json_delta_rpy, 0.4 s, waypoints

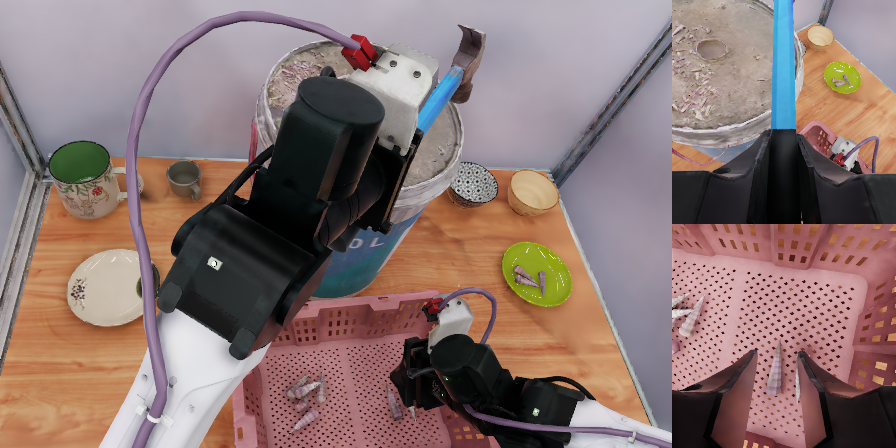R 252 -70 107, 69 26 -68, 23 -96 -13, 33. L 339 41 476, 73 -62 -29, -63 -77 9, 21. Camera 6 193 867, 56 -19 -81, -10 -98 16

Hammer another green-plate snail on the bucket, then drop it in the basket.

{"right": {"position": {"x": 2.4, "y": 0.7, "z": 5.8}, "rotation": {"roll": 0.8, "pitch": -0.4, "yaw": -0.6}}, "left": {"position": {"x": -0.1, "y": 0.0, "z": 0.4}, "grip": 0.00}}
